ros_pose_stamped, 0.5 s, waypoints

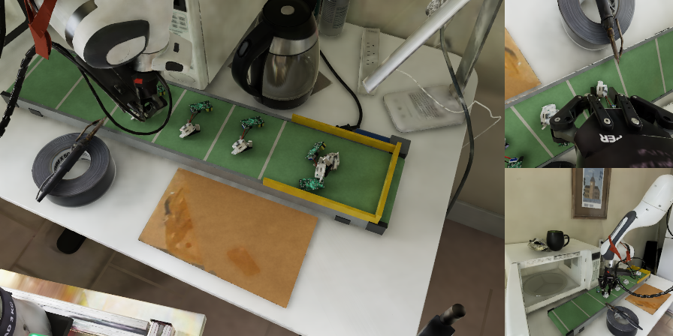R 488 -39 66, -3 24 -97, 54 82 19, 37. Camera -52 -413 818, 51 12 -85, 23 -97 0
pose: {position: {x: 0.4885, y: -0.0385, z: 0.0662}, orientation: {x: -0.276, y: -0.953, z: -0.111, w: 0.048}}
gripper: {position: 0.0371}

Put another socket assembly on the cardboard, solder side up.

pose: {position: {x: 0.4887, y: -0.0359, z: 0.0654}, orientation: {x: -0.278, y: -0.954, z: -0.108, w: 0.044}}
gripper: {position: 0.0516}
